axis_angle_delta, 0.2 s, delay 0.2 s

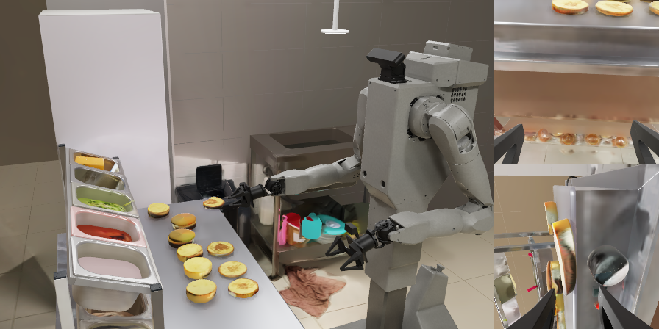R 606 -373 8, 98 -4 -20, -20 1 -98, 36. L 451 245 17, 93 -1 -35, 0 -100 2, 89. Base. Camera 1273 1471 895, -35 -87 -34, -93 37 0

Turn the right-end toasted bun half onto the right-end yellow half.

right position: 1.8 -0.5 0.1; rotation: -0.09 -0.11 -0.99 0.5; gripper: 3.6
left position: 0.0 0.0 0.0; gripper: 8.9
base: 0.0 0.0 0.0
